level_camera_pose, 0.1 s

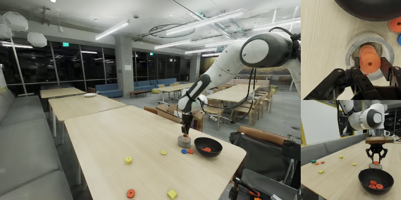R 256 462 798, 2 100 3, -58 3 -81, 36. Camera 547, 0 24 97, 100 1 0
R564616450502600503442503419036

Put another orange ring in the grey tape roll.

R562622450500600500440500420000
